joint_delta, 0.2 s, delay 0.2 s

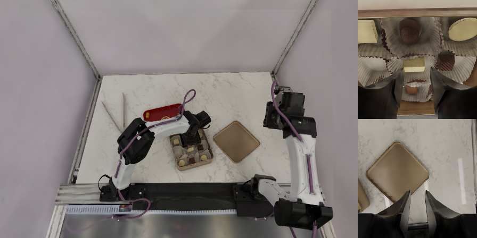R joints -9 58 67 -58 0 0, 247 -339 250, 66 -9 -75, -13 -99 0, 23. L joints -54 119 87 -54 -9 -68, 227 -17 45, 17 3 -98, 25 -97 2, 40. Camera -164 13 974, 51 3 -86, 0 -100 -3

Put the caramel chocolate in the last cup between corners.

R500500500500500500501 L547349440523502567499
